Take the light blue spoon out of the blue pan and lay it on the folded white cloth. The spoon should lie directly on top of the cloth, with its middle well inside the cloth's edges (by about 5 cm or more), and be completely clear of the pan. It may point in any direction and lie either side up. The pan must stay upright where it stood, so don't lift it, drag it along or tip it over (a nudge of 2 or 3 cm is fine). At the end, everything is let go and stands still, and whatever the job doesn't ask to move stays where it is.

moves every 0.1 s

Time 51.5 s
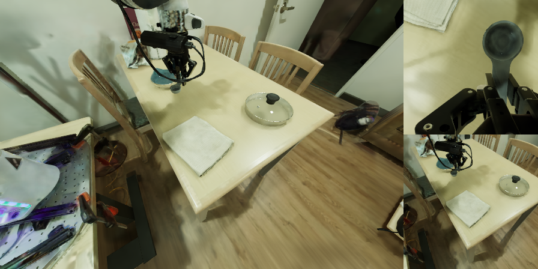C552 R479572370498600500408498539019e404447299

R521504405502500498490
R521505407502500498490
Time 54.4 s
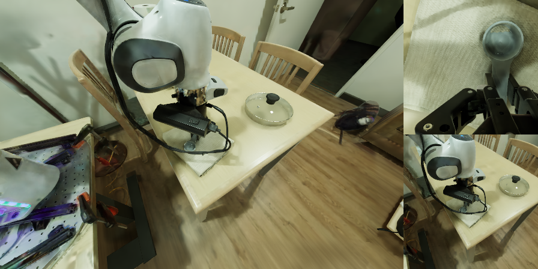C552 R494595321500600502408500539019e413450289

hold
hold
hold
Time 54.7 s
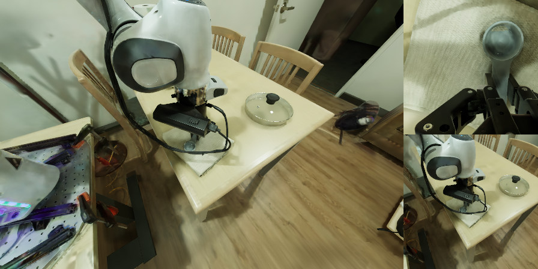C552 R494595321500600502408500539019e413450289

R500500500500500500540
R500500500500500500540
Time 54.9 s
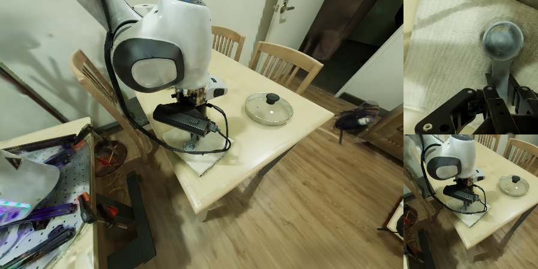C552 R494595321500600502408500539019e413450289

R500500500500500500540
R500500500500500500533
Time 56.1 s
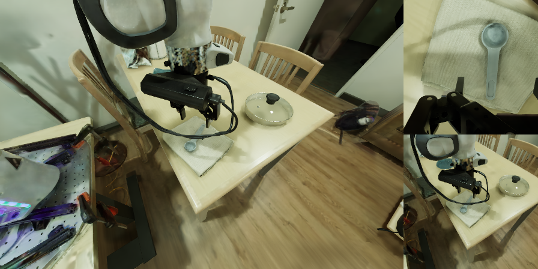C552 R494575320502600500409502540085e400443287

R497474502502498502500
R498487502502498502500
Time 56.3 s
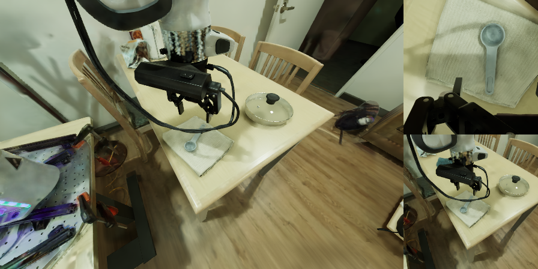C552 R494570320503600500409502541087e397441287

R498496503503498503500
R499501503503498503500
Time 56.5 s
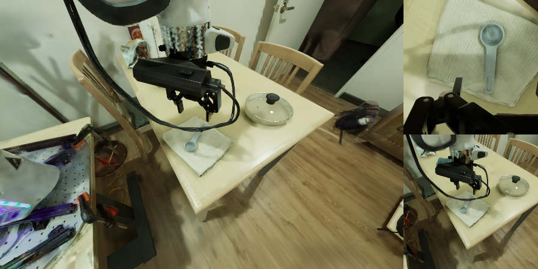C552 R494569320502600500409502541087e396441287

R499502503503498503500
R499501503503497503500
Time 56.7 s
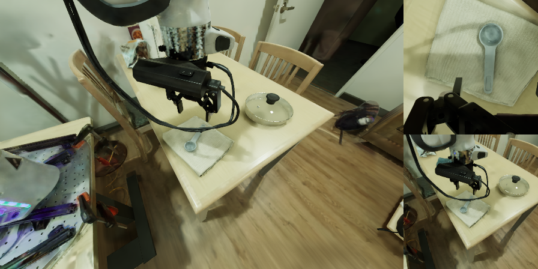C552 R493569320502600501409501540087e396441286

R500501503502498502500
R502501503
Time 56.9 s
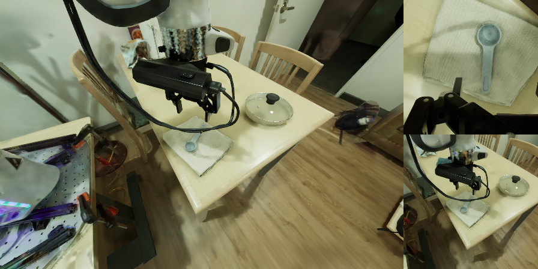C552 R493570320501600502408500539087e396441286

R503501502
R503500502
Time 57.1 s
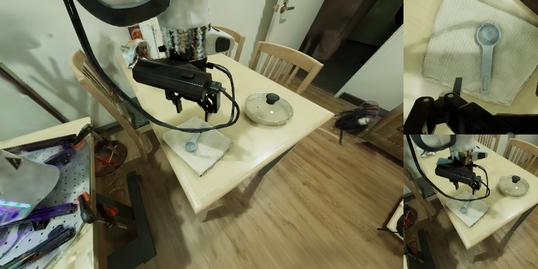C552 R493570320500600502408500539087e396441286

R503501502
R503501501
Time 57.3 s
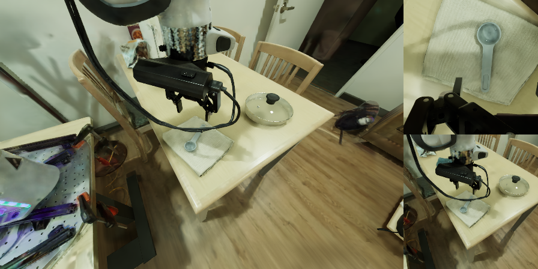C552 R493569321500600502408499539087e397441286

R502502501
R501502500
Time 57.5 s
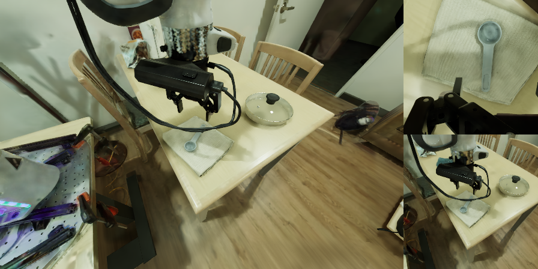C552 R494569321500600502408499539087e397441286

hold
hold
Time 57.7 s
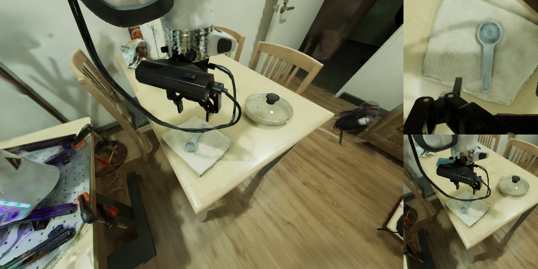C552 R494570321500600502408499539087e397442286

hold
hold
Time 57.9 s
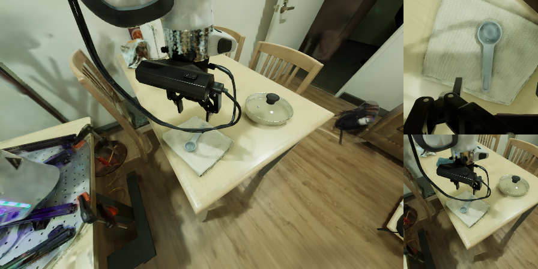C552 R494570321500600502408499539087e397442286

hold
hold
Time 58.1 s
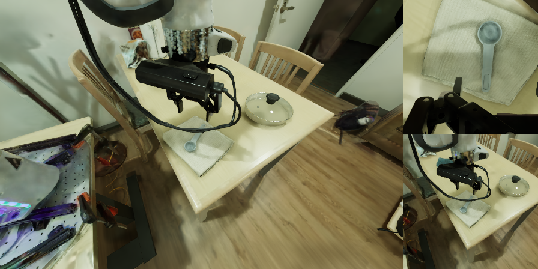C552 R494570321500600502408499539087e397442286

hold
hold
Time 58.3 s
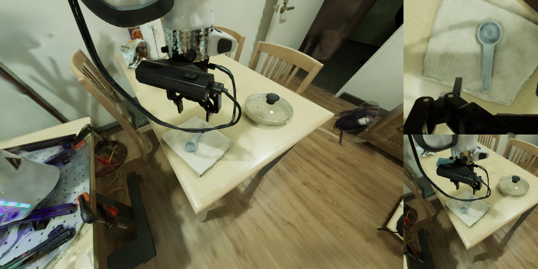C552 R494570321500600502408499539087e397442286

hold
hold
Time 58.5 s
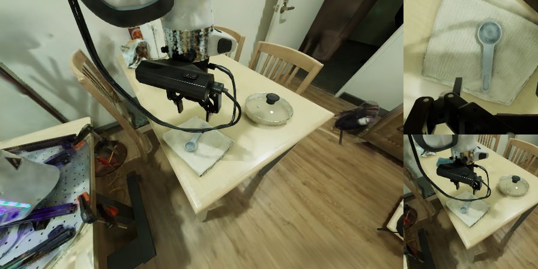C552 R494570321500600502408499539087e397442286

hold
hold
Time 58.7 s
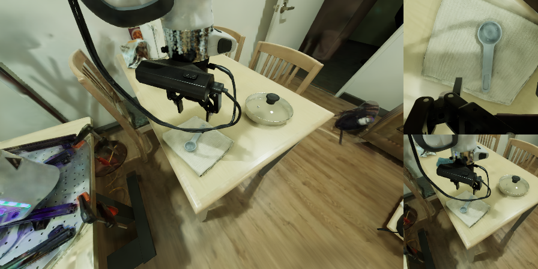C552 R494570321500600502408499539087e397442286

hold
hold
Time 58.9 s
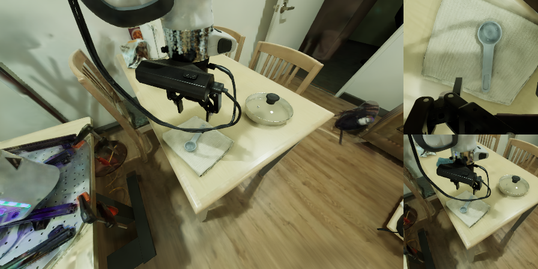C552 R494570321500600502408499539087e397442286

done
